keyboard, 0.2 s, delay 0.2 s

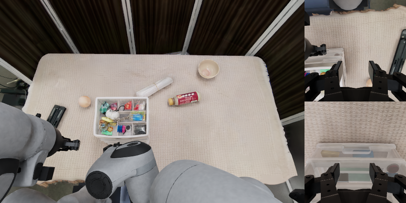R -123 726 87, 1 92 39, -100 2 0, 48. L -266 508 60, -9 100 4, -99 -9 7, 42. Camera 842, -1 93 37, 100 1 0

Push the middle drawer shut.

R> w1 x5
